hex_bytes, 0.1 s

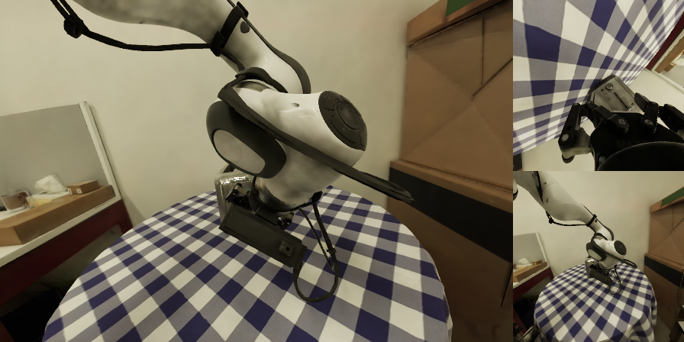R -50 230 411, -41 64 64, -80 -60 9, 88. Camera 336, -4 27 96, 99 14 0

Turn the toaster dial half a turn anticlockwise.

7FB80585680B7F38101F9
